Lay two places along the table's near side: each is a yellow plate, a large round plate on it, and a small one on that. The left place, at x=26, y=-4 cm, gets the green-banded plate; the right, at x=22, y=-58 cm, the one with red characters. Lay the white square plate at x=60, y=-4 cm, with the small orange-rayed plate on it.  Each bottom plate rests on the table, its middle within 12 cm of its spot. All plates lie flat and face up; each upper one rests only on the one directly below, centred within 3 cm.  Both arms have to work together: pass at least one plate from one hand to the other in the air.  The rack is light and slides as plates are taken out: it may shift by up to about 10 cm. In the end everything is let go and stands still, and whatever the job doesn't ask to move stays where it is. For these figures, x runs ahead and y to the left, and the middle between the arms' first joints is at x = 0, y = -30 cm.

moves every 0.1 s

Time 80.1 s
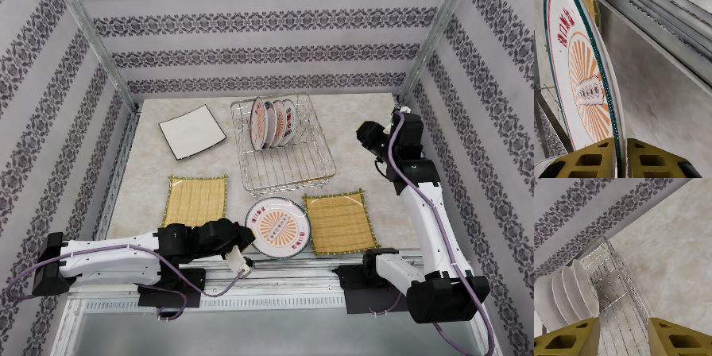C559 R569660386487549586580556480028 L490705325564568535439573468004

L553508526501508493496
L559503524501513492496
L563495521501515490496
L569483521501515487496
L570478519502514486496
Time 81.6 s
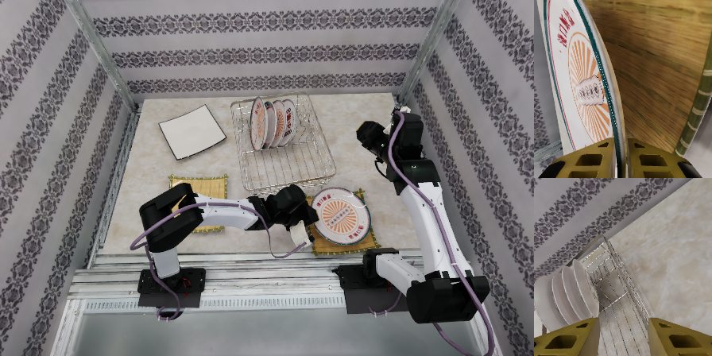C559 R569660386487549586580556480028 L536716343573566517435575487004

L506490501497502497496
L505490502497501497496
L505490502497501497496
L504492502497501498496
L502495501
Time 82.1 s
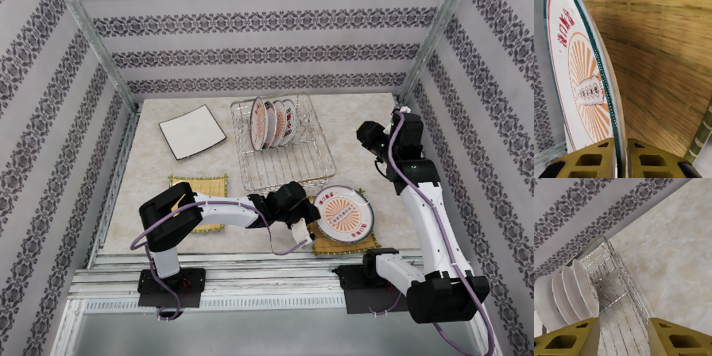C559 R569660386487549586580556480028 L538714344575564515438577487004

L500500499
L498503498
L497504498
L497504499
L498503499
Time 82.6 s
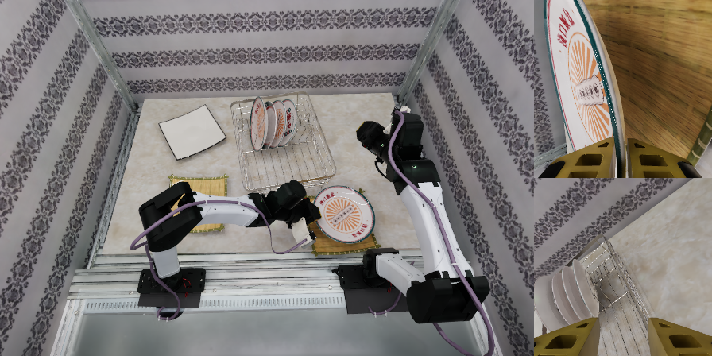C559 R569660386487549586580556480028 L538713343575564514437577487004

L499502500
hold
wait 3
L500503499
L499507498501499500496
L499514496501499499496
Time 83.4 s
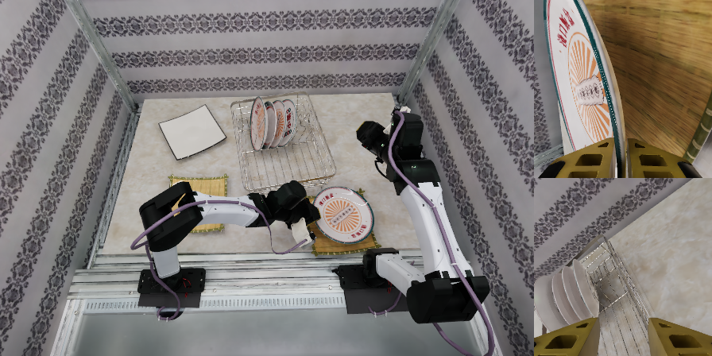C559 R569660386487549586580556480028 L538714343575565513437576485004

L498520494
L497525493502498498496
L495528493502498498496
L498522495503498498496
L500514497503499497496
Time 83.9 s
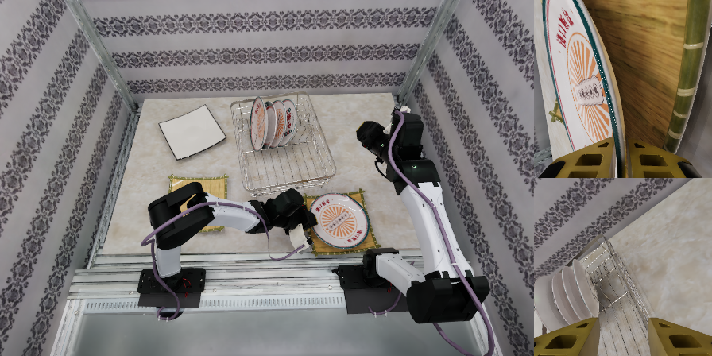C559 R569660386487549586580556480028 L537723342575565513437576484004

L501505499503499498514
L499504498503499500500
L497503497502499503509
L494504496501499506500
L490503496501499507500
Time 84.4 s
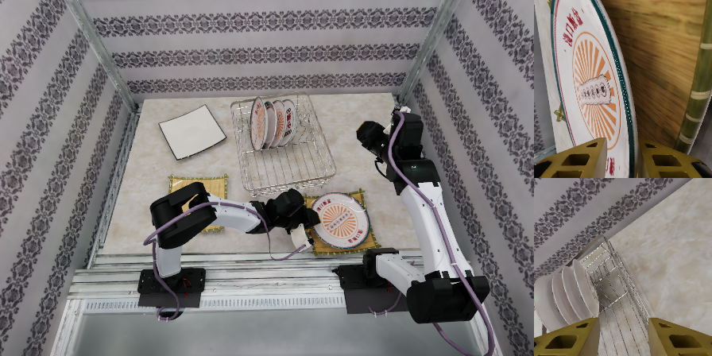C559 R569660386487549586580556480028 L538723342576564514438577484016

L486503495500499508500
L477501493501499508500
L471497492501499508500
L464487493501498506500
L458484494500497506500
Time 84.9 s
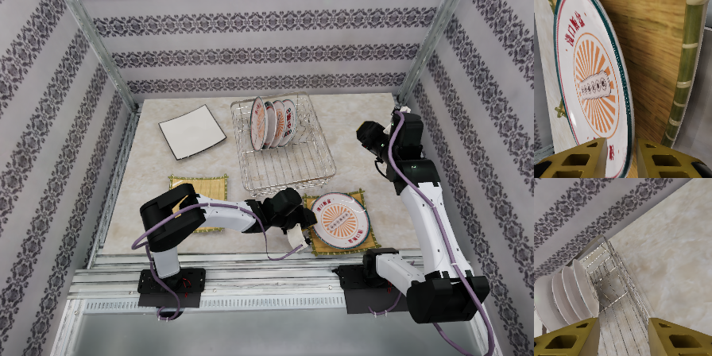C559 R569660386487549586580556480028 L534718341574566514436575483016

L457479500496492504500
L457476509492486503500
L458476520485477500500
L460477525480471498500
L462477529476466495504
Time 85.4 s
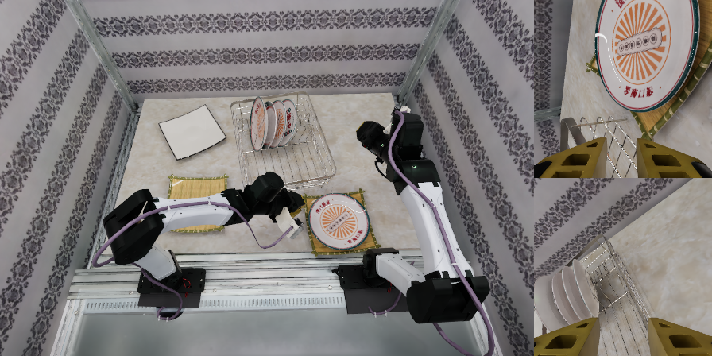C559 R569660386487549586580556480028 L523701350576560525453578459017

L466474532475464493500
L469469536475462491505
L471466539476460489500
L470471539476459489500
L469477538475459489500
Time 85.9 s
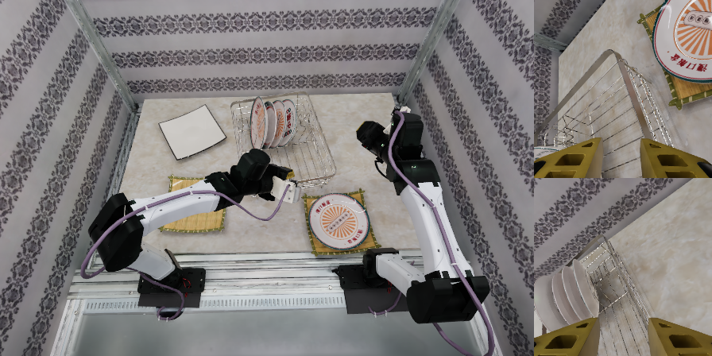C559 R569660386487549586580556480028 L516686364573555541489569428021

L469485538475459489505
L468490539475458488505
L468497539475458488505
L469504540474458489500
L470510541474458489500
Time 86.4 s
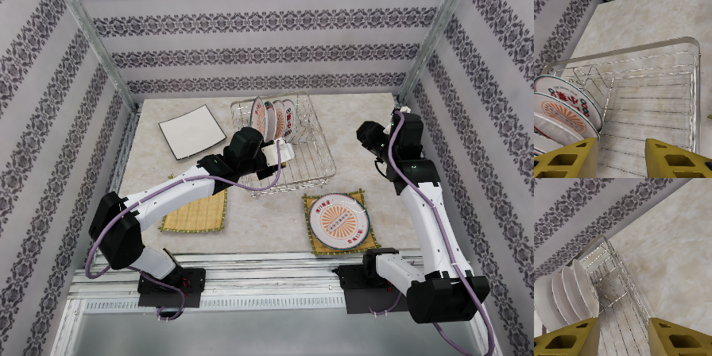C559 R569660386487549586580556480028 L509677380561553558539543419028

L470513541473458490500
L468513539473458490500
L468511539474458489500
L467512537474458489500
L466514536473458490500
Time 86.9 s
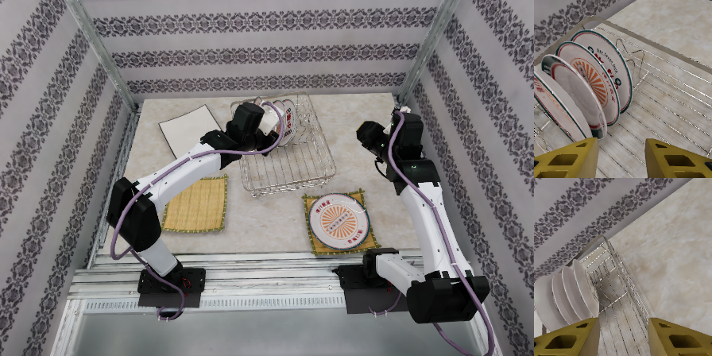C559 R569660386487549586580556480028 L502673398544560567579509439028

L468516531474461491500
L469517525476464493500
L472520514480471497500
L476521508483477500500
L479522500487485504500
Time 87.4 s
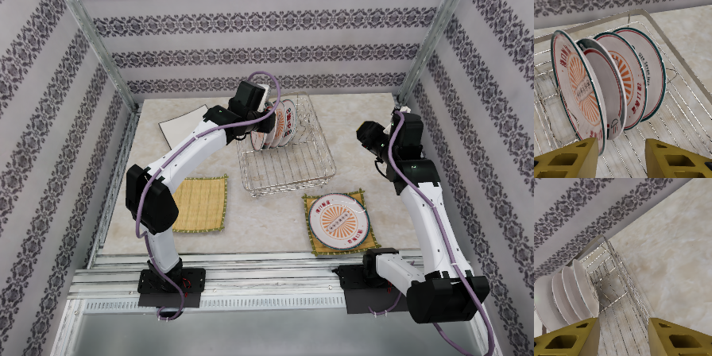C559 R569660386487549586580556480028 L497671409532568566594485470028

L482522497491490506500
L484521495493494507500
L486519496495495507500
L486518497496496508500
L487517498496496508500
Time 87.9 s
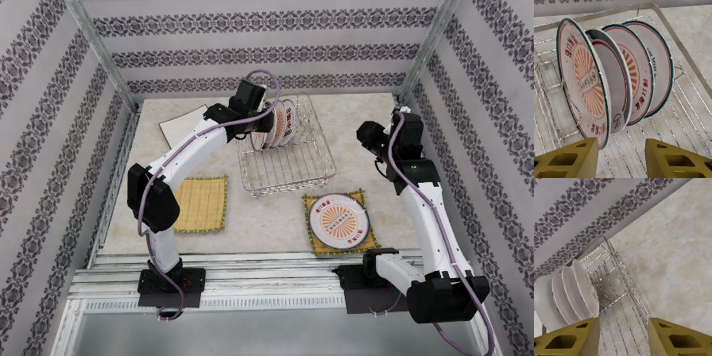C559 R569660386487549586580556480028 L496673408529570565595484475028

L488516498496497507500
L491514498497498506500
L494510499498499504500
L497506499
L499505499
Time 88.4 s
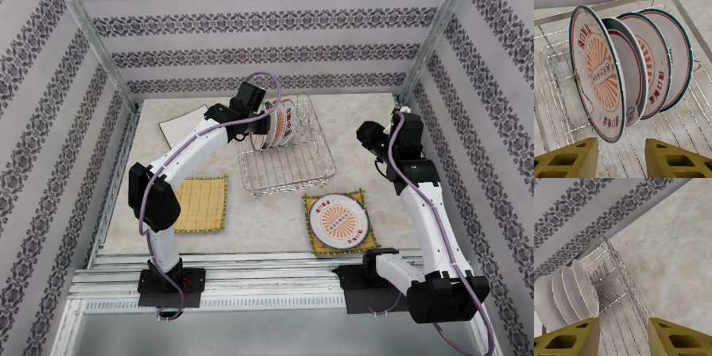C559 R569660386487549586580556480028 L493675408524573564597488478028

L500504499
L501504499
L501502500
hold
hold
